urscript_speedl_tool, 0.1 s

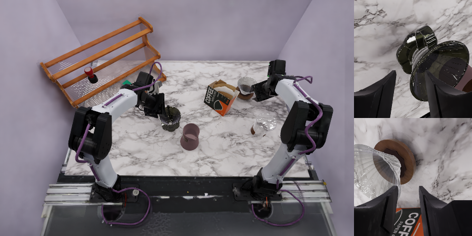R 399 765 570, 16 87 47, 31 41 -86, 35. L -75 781 458, 45 86 26, 89 -42 -16, 45. Camera 852, 0 87 49, 100 0 0

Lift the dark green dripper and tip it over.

speedl(in_tool([0.009, 0.002, -0.027, 0.00, 0.00, 0.00]), a=5) # right
rq_move(156) # right
speedl(in_tool([0.005, 0.003, -0.003, -0.01, 0.02, 0.00]), a=5) # left
rq_move(127) # left
